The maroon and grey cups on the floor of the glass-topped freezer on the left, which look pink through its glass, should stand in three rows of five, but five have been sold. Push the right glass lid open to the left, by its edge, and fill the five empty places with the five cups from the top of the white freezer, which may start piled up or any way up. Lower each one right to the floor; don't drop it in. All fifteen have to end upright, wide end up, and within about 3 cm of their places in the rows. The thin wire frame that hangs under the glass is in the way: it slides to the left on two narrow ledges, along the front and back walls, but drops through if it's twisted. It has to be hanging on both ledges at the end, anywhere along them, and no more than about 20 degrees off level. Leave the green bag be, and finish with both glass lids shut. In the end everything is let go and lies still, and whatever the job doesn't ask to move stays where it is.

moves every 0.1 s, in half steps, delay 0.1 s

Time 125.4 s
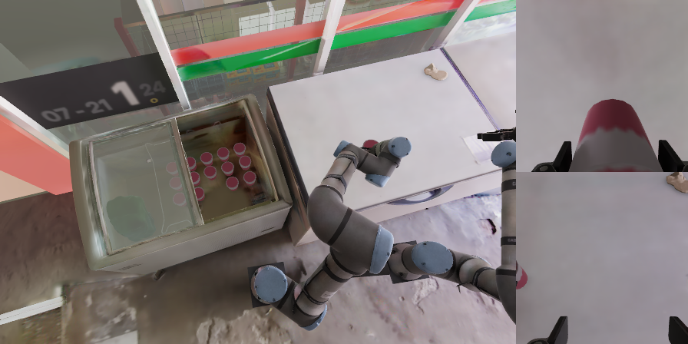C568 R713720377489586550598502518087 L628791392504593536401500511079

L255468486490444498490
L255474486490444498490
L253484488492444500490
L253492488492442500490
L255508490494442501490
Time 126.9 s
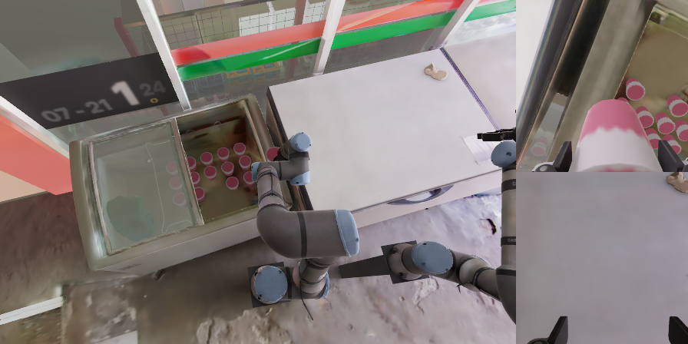C568 R713720377489586550598502518087 L521806390476595520431497428079

L300646506503446507490
L306656507503448507490
L312662509503450507490
L322672511503454507490
L327676516505456507490
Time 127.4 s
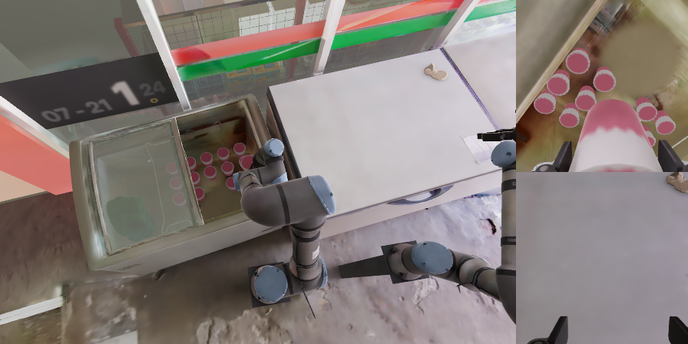C568 R713720377489586550598502518087 L491829391468594513453496412079

L337684518505460505490
L342690521505462505490
L352698523505466505490
L360704525505468505490
L367710527505470507490
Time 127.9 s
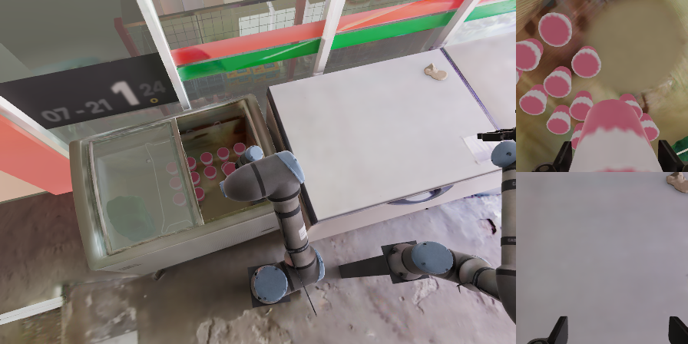C568 R713720377489586550598502518087 L469854394464593509470497405079

L375714528505472507490
L382718528505474507490
L385720529503476505490
L389722529503478505490
L391722530503478505490
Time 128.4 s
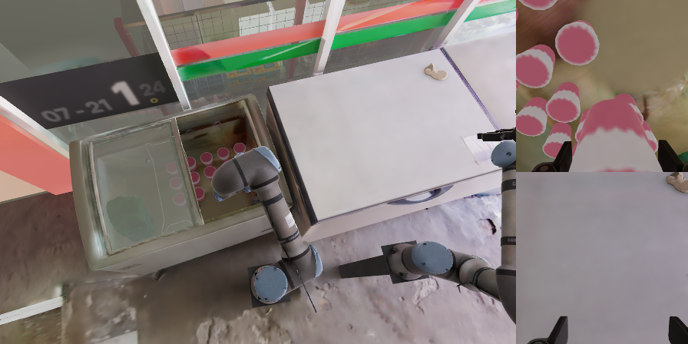C568 R713720377489586550598502518087 L449889399459591505485499401079

L404714526503480505490
L415706523503482505490
L437694517503486503490
L455684511503490503490
L472672506502494502490
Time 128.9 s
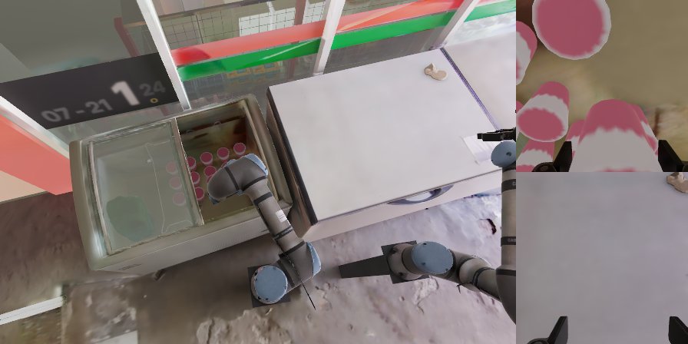C568 R713720377489586550598502518087 L436920403457590502494500400079

L485662503
L494634501
L498608500
L500572498
L500544498
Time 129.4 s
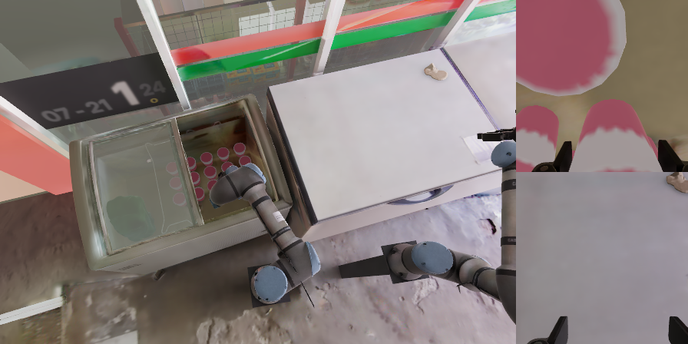C568 R713720377489586550598502518087 L434940403456590502495500400079

L500524498
L502512500
L502508500
L502504500
hold
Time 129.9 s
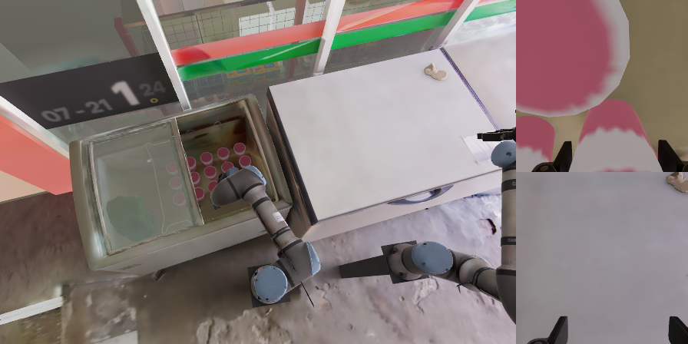C568 R713720377489586550598502518087 L434943403456590502496500400079

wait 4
L500500500
L500502500
L500504502
L500506502
L500508502
L500510502
L500510502502498502490
L500508502
